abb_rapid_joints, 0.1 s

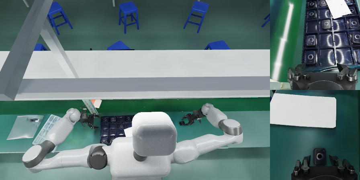R joints 36 14 -116 75 25 29 -51, 332 -456 34, -7 40 -91, 98 18 0, 54. L joints 116 -3 -59 -107 -20 -1 55, 318 325 148, 9 -51 -86, -100 -1 -10, 89. Camera -95 41 1456, 49 -3 -87, -3 -100 1
T_ROB_R: MoveAbsJ [36.5,14.2,-115.7,74.7,24.5,28.7,-51.0], vmax, fine, tool0;
T_ROB_R: g_MoveTo 54.4;
T_ROB_L: MoveAbsJ [115.5,-2.7,-59.2,-107.1,-19.9,-0.5,54.6], vmax, fine, tool0;
T_ROB_L: g_MoveTo 88.6;

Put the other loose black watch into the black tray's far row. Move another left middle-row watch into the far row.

T_ROB_R: MoveAbsJ [34.2,15.7,-115.9,74.0,24.8,29.1,-48.7], vmax, fine, tool0;
T_ROB_R: g_MoveTo 54.7;
T_ROB_L: g_MoveTo 89.4;
